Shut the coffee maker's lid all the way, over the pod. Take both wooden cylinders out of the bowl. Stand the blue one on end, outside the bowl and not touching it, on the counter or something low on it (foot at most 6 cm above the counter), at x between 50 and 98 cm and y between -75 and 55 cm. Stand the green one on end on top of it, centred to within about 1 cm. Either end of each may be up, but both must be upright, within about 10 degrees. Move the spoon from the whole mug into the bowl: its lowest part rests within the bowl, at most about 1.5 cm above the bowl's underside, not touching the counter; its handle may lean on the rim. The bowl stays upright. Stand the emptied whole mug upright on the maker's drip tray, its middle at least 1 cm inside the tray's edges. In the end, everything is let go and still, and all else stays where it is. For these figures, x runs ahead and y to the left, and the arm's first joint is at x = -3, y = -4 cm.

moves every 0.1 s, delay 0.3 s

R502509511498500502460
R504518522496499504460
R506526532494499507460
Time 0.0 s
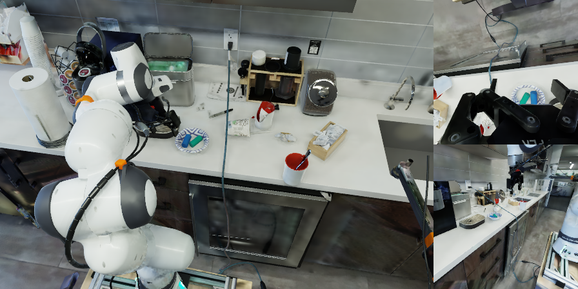C549 R458708444525597493411526537088e446631330

R508530540492498508461
R509530545492498509471
R508529548492498510481
R507528548492499510490
R506527548492499510500
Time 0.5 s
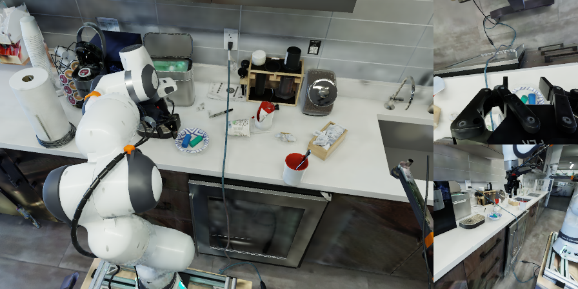C549 R459717451521597488409524534045e449630341

R506527547492499510500
R506527547492498510500
R506527546491498511500
R505526545491499511500
R506526544491499511500
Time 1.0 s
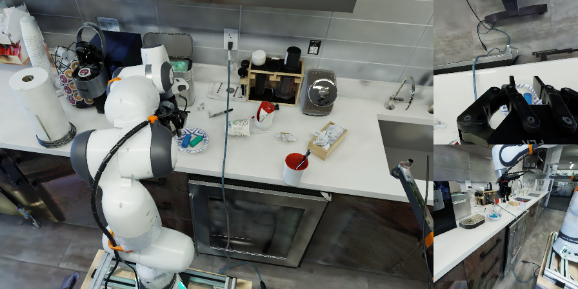C549 R462729465512597480407518531036e455632363

R506526543491499510500
R506526543490499510500
R506525543490498510500
R506526544490498510500
R506526545491499510500
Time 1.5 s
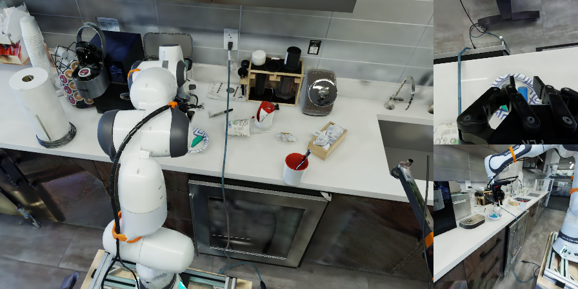C549 R465740479503596471405511528036e461640384

R504518534493500508500
R504517531494500508500
R503514528494499507500
R503512526495499507500
R502508521496499506500
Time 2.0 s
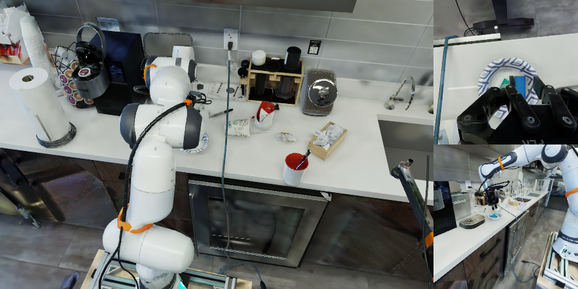C549 R467750491495593463404505526036e467653401

R501509517497500505500
R500509512497500503500
R499508509498500503500
R499507507498500502500
R498506506
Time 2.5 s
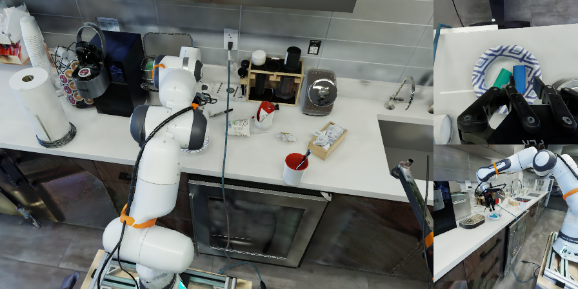C549 R468755496491591459403502525036e469662409

R498505506
R498505505
R499505505499499502500
R499502505
R500500505
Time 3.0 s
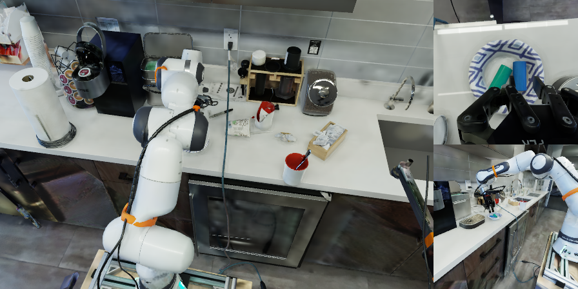C549 R468760498490590458403501525036e469666411

R500498505
R500497504
R499497503
R499497502
R499498501
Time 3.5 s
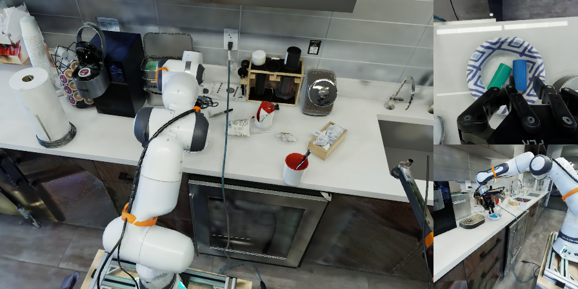C549 R468761498490590458403500525036e470667412

hold
hold
hold
hold
hold
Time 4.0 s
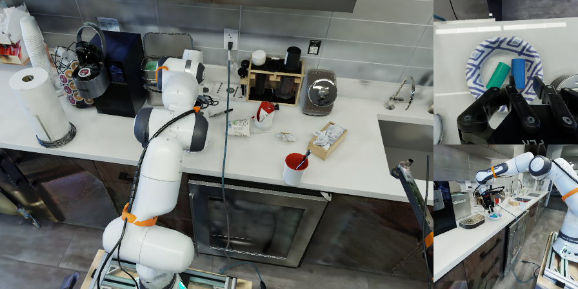C549 R468760499489590458403499524036e469668413

hold
R500514497
R500528495500501500500
R500533496
R500534497
R505527497
R510520497
R509513498
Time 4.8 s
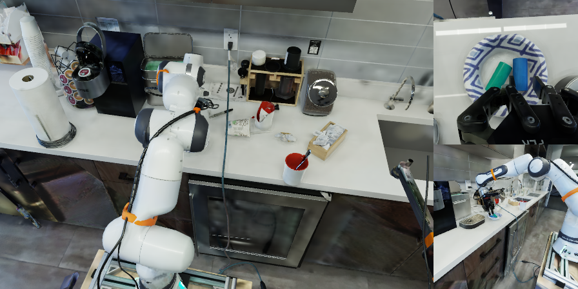C549 R468767498489589456403500525036e469670414

R506510498
R503507498
R501506498
R501504498
R501503499
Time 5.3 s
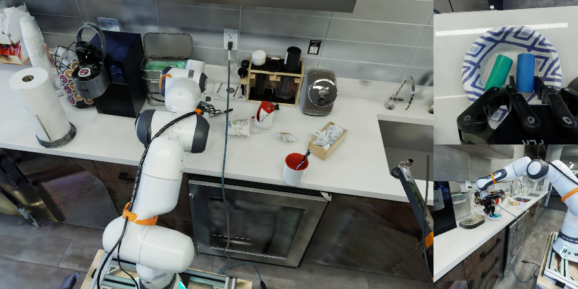C549 R470772498489589456403500525036e470672415

R502503499
R501501498
R501501498501500500464
R501500498501500500464
R501500498501500500467
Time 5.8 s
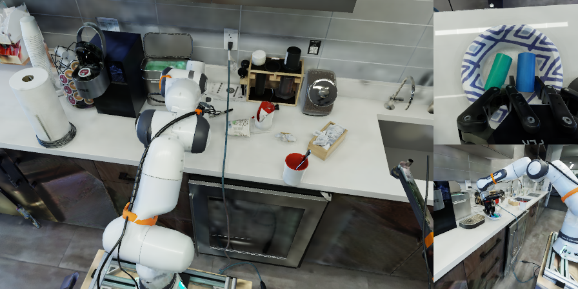C549 R470773498489589456403500525036e470672415

R501500497501500500471
R501497497501500500471
R500494497501500500471
R500483497
R499472498
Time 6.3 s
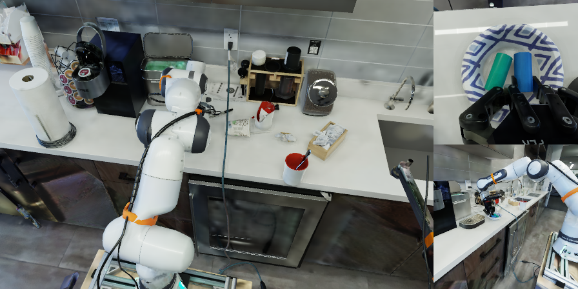C549 R470773498489590457403500525029e470672415

R499457498
R498446496
R498455495
R498469496
R497484497
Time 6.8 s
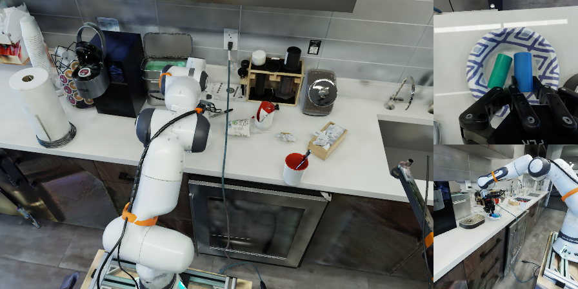C549 R471766498489591459403500525029e470668413

R497493497
R497497499
R498498502
R499498503
R499500504
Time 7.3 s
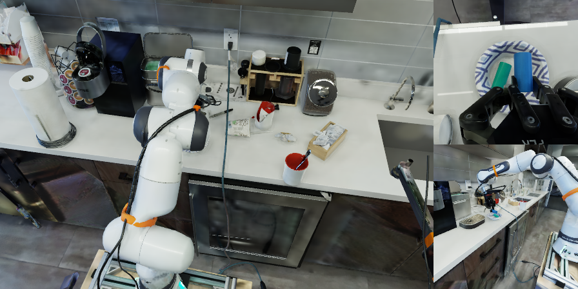C549 R471758497489590458403500525029e470665411

R499501504
R499502503
R500502502
hold
hold
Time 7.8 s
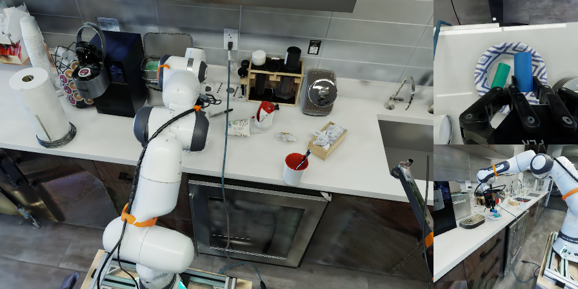C549 R470757497489590458403499525029e470666411

hold
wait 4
R489497498506503495490
R478494498512506491490
R468491496518507487490
R463487489521507484490
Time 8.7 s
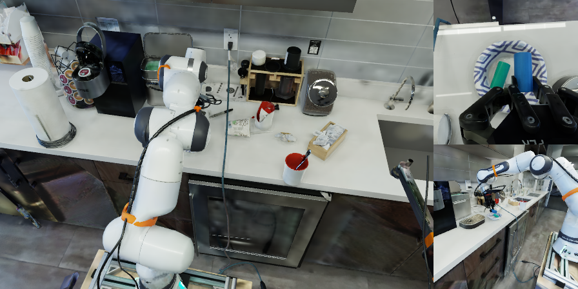C549 R470758498488590458403499526029e470665411

R464485483522507482490
R468485478522507481490
R471487477522508481490
R473489477522508481490
R474491479523508482490
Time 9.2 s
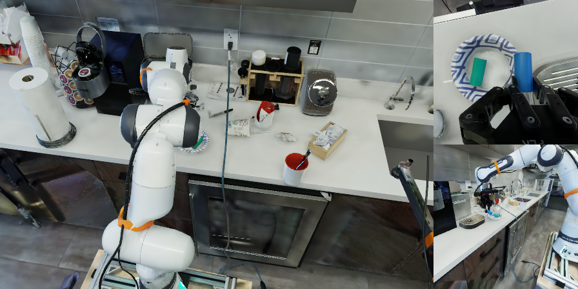C549 R455755503499598481408506538029e463653401

R473492480523507482490
R473494482523507483490
R473494483523507484490
R473495485523507484490
R472496487523507484490
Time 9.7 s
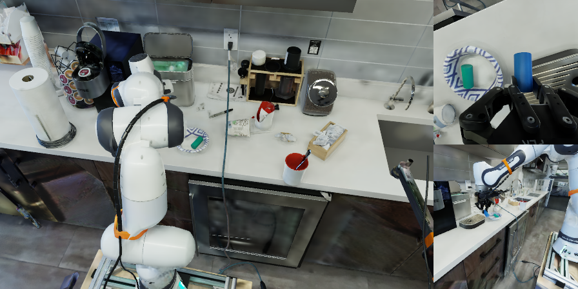C549 R442752500520598506415514551029e454642389

R471497488523506485490
R469499489523506486490
R469500490523505486490
R470502490522506485490
R469504491522506484490
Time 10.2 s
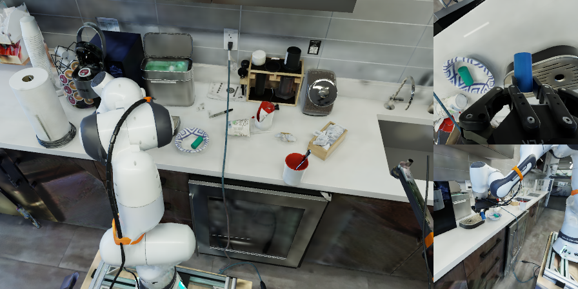C549 R429751499541587528425514565029e447640384

R468507494521506484490
R466509497521506484490
R465509500521506485490
R466514503520505486490
R469518505517504487490
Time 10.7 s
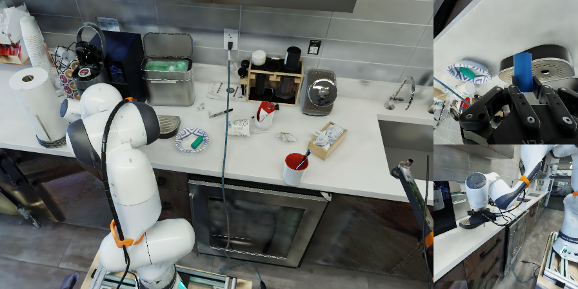C549 R418751495558569543434509575029e439641385

R474519506514503489490
R483521507508501492490
R491519508505500495490
R496516508502498496490
R499512507501498497490
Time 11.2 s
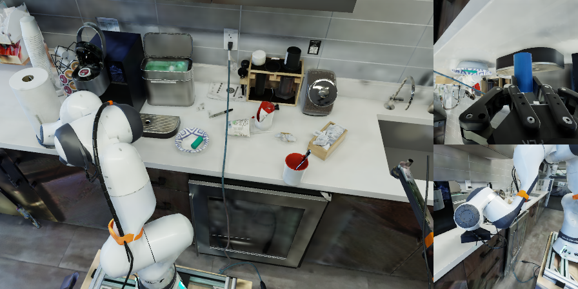C549 R407755493572549550443500582029e428650392

R498511505500497497490
R497510503500497497490
R496511502500496497490
R496511502500496497490
R497508502500496497490
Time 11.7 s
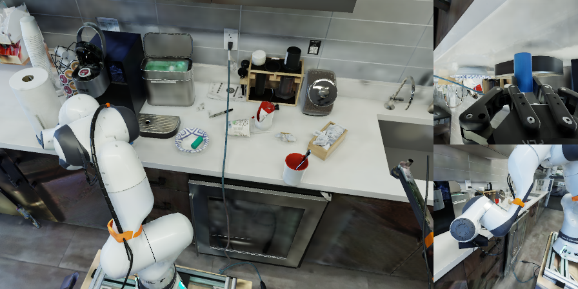C549 R406761495574546550445499583029e424655396

R497505503500496497490
R497503503500497497490
R497501503500497497490
R497501502500496498490
R497502501500496498490
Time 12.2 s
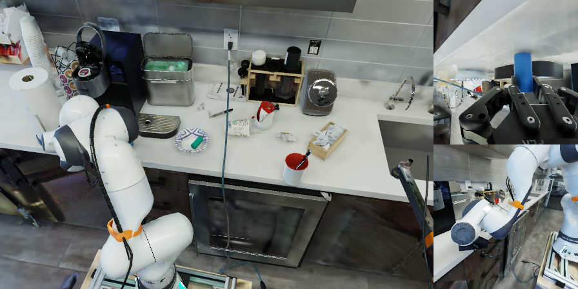C549 R405763495574545550445499583029e423656397

R498502501499497498490
R499503500499497499490
R500502500
hold
hold
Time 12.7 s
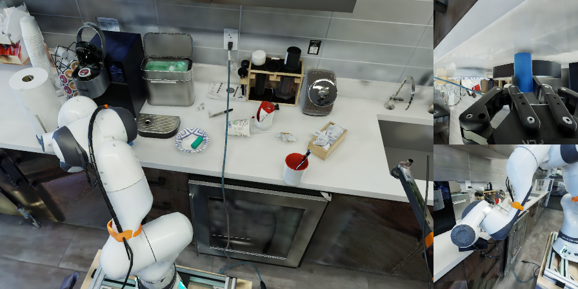C549 R405763495574543551443499582029e422657397

hold
hold
R501499498
R501498499
R501498499
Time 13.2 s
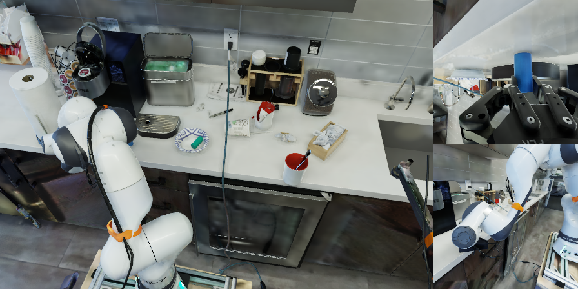C549 R405764496573544552442500582029e422657397

R501498499500500500525
R501498499500500500525
R490484491500500500525
R480471484500500500518
R485464480495500504509
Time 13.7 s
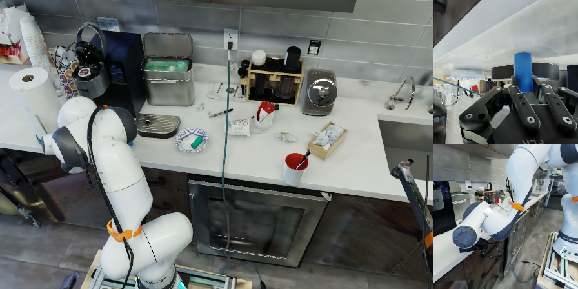C549 R405764495573544552442500581032e422656396

R495463476491500508500
R518473481486499512486
R535486487483498515486
R548496492481497517487
R552502494480497518500
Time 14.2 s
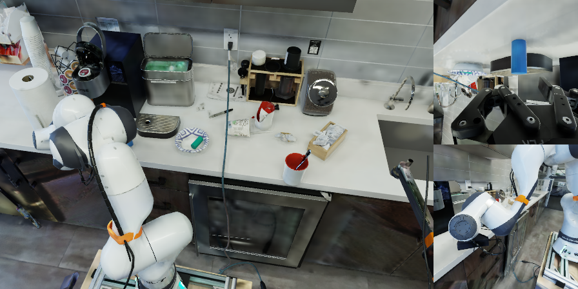C549 R400754492569551552439501579053e426650391

R549503493480497518500
R545503493481497518500
R543502493481497518500
R542502494482497518500
R542502496482496517500
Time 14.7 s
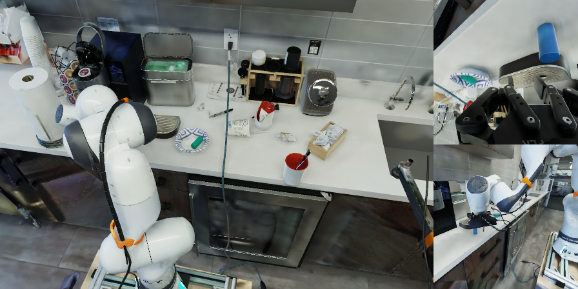C549 R419753492553575540434506575040e441640383

R542502497482496517500
R541503498481496517500
R540503499481496518500
R539503500481496518500
R538502503481496518500
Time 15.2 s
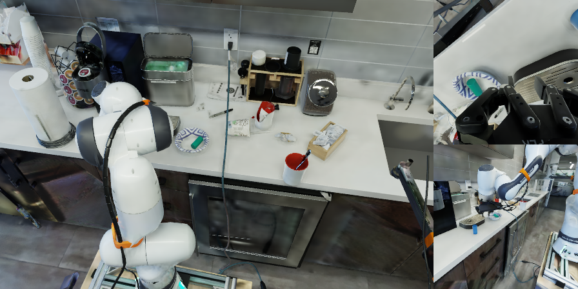C549 R436753491532592523429508570040e450636378

R537502504481496518500
R536503505479496518500
R534506507478496518500
R534508510478496519500
R533509512478496520500
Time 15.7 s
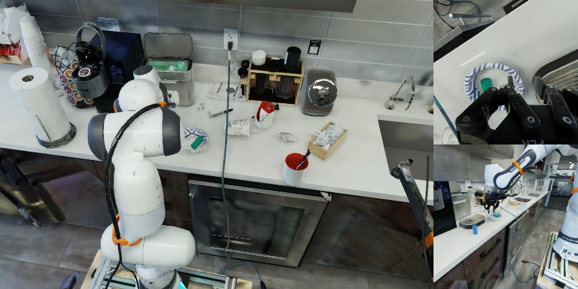C549 R455752490511599504423506563040e457637380

R532509513478496520500
R519509513483497516500
R516509514485498515500
R512508512485498514500
R512506511485498514500
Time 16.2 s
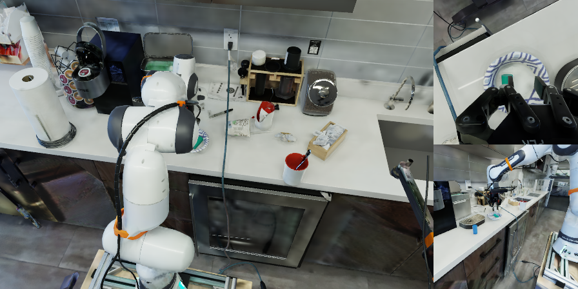C549 R470752489494598483419505558040e464642388

R509505511488499512500
R504510511491500510500
R500513509493500508500
R496514507493500507500
R495513505494501506500
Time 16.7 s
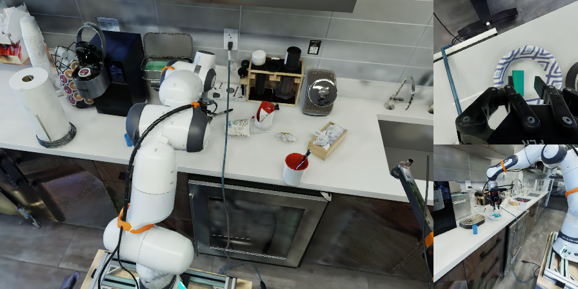C549 R478754490484594470416503555040e470651398

R495512505494501506500
R496511504494501506500
R497511504494501506500
R496509504495502506500
R495507504496502505500
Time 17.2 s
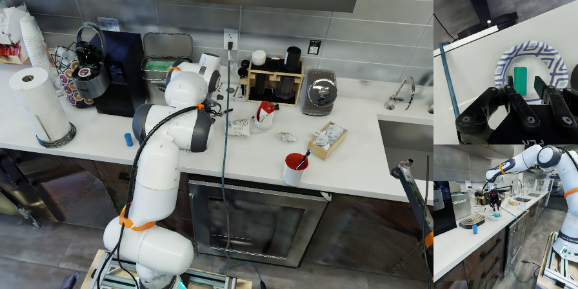C549 R480758492481592467415502553040e473656402

R494504503496502505500
R493503503496501505500
R493502502496501504500
R493502502496502504500
R494502503497502503500
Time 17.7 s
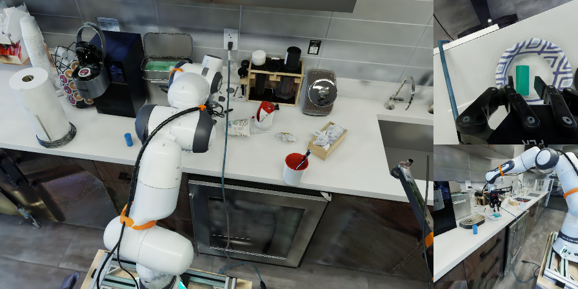C549 R481760492480592466415501553040e474658404

R496501505498501502500
R498499505
R499497504
R499497502
R499497500
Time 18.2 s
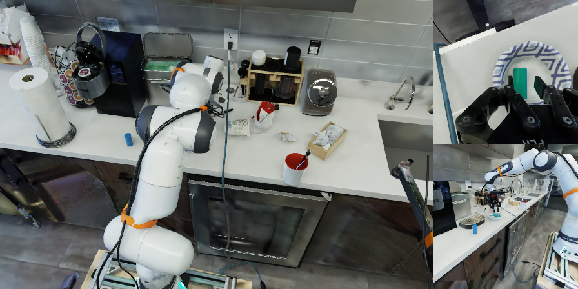C549 R479761492476590463416500554040e474660406

R498499499
R498500498
R499500498
R500500498
R500500498
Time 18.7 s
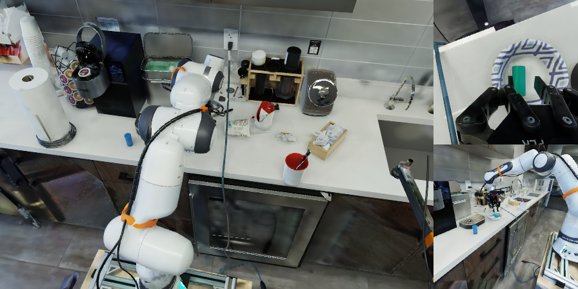C549 R479760493476590463416500554040e475661407

R500500498
R500500498
R500500498
R501500498
R499514496
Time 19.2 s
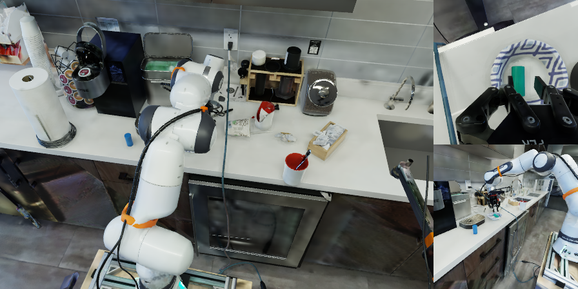C549 R479760493476590463416500554040e475661407

R498528494
R499532496
R500532499
R501526502
R501521505
R501516506
R502513506
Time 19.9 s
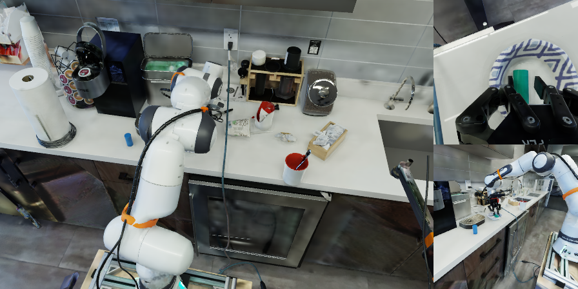C549 R478768491476589461416500554040e475662407

R502510506
R503508505
R503506505
R503505505
R503504505
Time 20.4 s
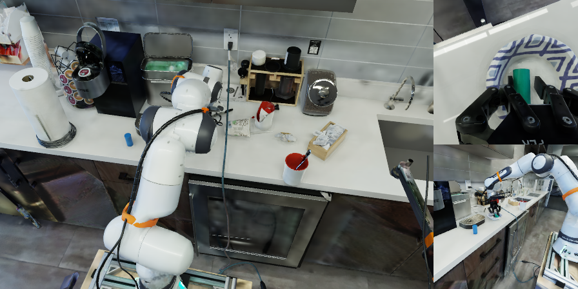C549 R477772491475589461416500555040e475663408

R503504505
R503504504502500499460
R503504503501500499460
R502503503501500499462
R502503502501500500472
R502500502501500500473
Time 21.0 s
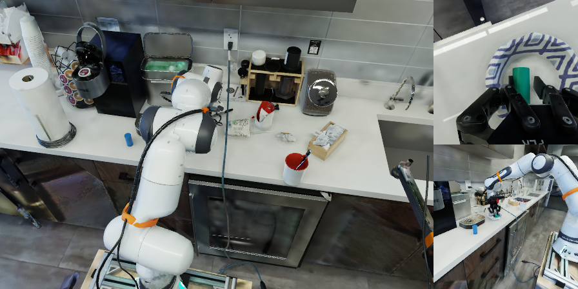C549 R477772491476589463416500555028e475663408

R502497501501500500473
R502485501
R502474500
R502459500
R501445499
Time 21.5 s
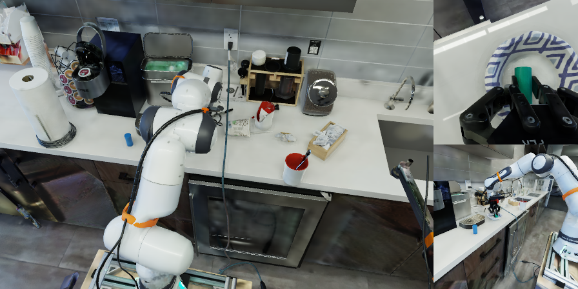C549 R478772492476590463416500555028e475663408

R501452497
R500465496
R498480495
R498489495
R498493495497500501490
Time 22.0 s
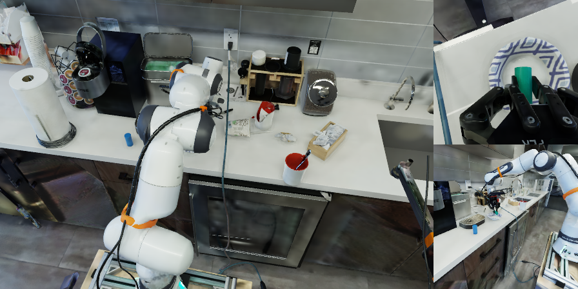C549 R479761493477591465416500554028e474660406

R498493497
R499494499
R499495501
R499497501
hold
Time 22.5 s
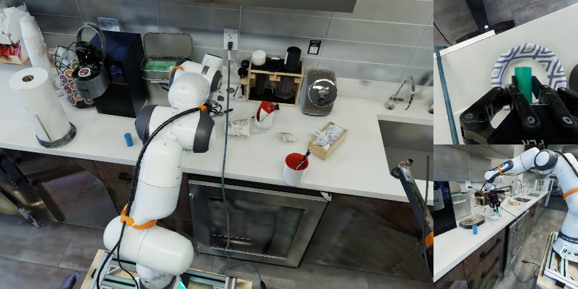C549 R478758492477590463416500554028e474659405

hold
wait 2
R487499501506502495490
R473496502512503489490
R461494501518504484490
R455490494520504480490
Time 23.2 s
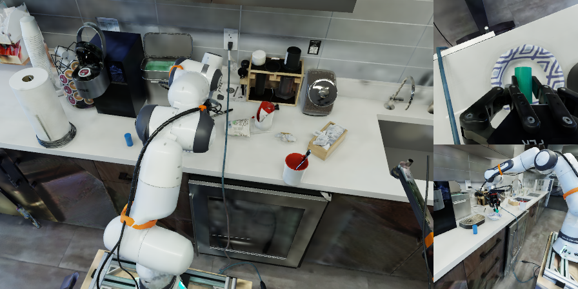C549 R478757492477590463416500555028e472657404

R455488487521504478490
R458488483521504477490
R461489482521504478490
R463491484521504478490
R463491486522504479490
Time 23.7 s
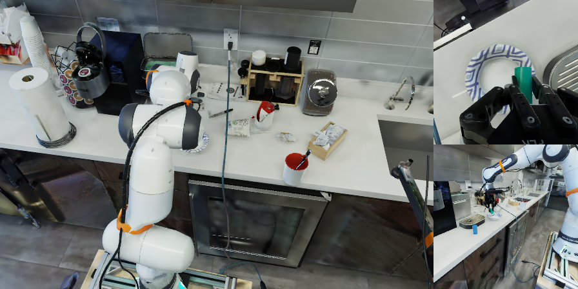C549 R463755498491598483420503560028e465648396

R462491488522504480490
R461491489522503481490
R460490490522503481490
R460490492522503481490
R459490493522503482490
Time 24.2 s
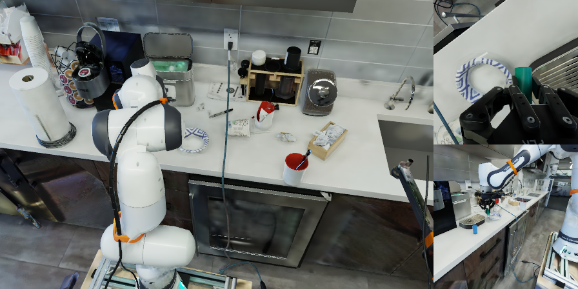C549 R445752496522597510427509568028e454639384

R458490495522503482490
R458490494521503482490
R458490495520503481490
R457492497519503481490
R455494501519503481490
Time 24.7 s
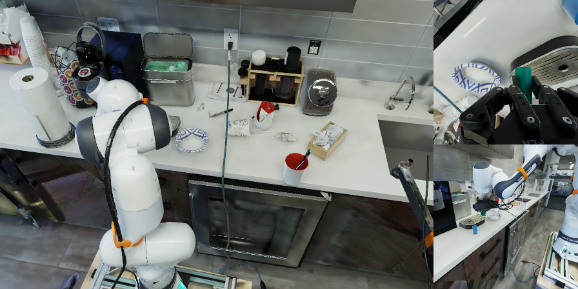C549 R430748496544585531434507575028e447638380

R454495505519503481490
R466499507513501486490
R467506508512501487490
R471509509511501488490
R472510508510501488490
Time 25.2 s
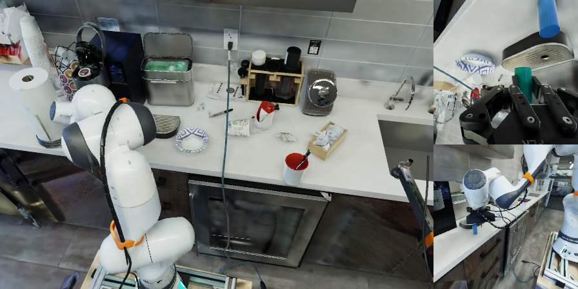C549 R415743493564562546440503580028e438640382

R477516507507500491490
R483519506503499494490
R490519506501498496490
R495517506500498497490
R496514504500497497490
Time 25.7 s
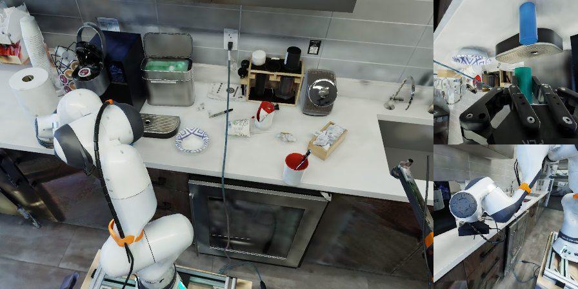C549 R406745494573546550444499583028e429647389

R496513503499497497490
R495513503499497497490
R495514503499497498490
R495511503499497498490
R495509503499497498490
